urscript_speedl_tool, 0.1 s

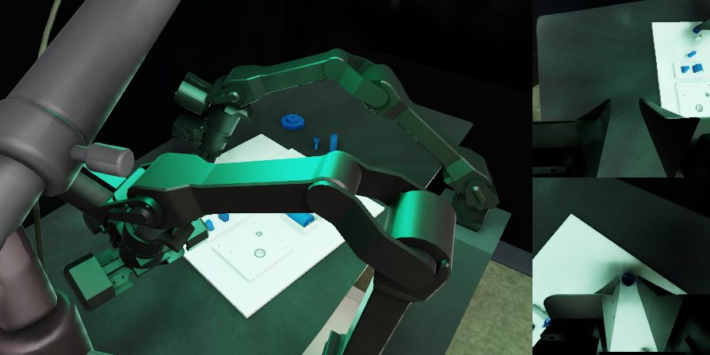R -152 619 785, -43 90 9, 20 0 98, 24. L -189 519 426, -33 88 36, 74 0 67, 40. Camera 652, 0 63 78, 100 0 0

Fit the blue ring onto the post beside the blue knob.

speedl(in_tool([0.019, 0.000, -0.038, 0.00, 0.00, 0.00]), a=5) # right
rq_move(180) # right
speedl(in_tool([0.000, 0.000, 0.000, 0.00, 0.00, 0.00]), a=5) # left
rq_move(138) # left
